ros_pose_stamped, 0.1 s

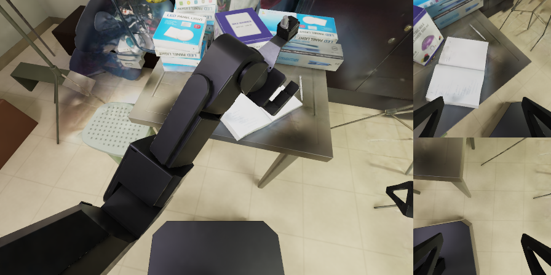R 301 -418 146, 49 -8 -87, -18 -98 0, 99. L 519 -102 250, 43 -54 -72, -78 -63 0, 99. Base. Camera 217 25 555, 49 1 -87, 0 -100 -2
right_pose: {position: {x: 0.3013, y: -0.4180, z: 0.1456}, orientation: {x: 0.963, y: -0.086, z: 0.256, w: 0.021}}
right_gripper: {position: 0.0990}
left_pose: {position: {x: 0.5186, y: -0.1022, z: 0.2504}, orientation: {x: 0.836, y: -0.402, z: 0.338, w: 0.162}}
left_gripper: {position: 0.0993}
base: {forward: 0.0000, left: 0.0000, turn_left: 0.000}

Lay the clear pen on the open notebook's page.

right_pose: {position: {x: 0.3012, y: -0.4178, z: 0.1457}, orientation: {x: 0.963, y: -0.086, z: 0.255, w: 0.020}}
left_pose: {position: {x: 0.5187, y: -0.1023, z: 0.2506}, orientation: {x: 0.836, y: -0.402, z: 0.338, w: 0.162}}
base: {forward: 0.0100, left: 0.0003, turn_left: 0.007}
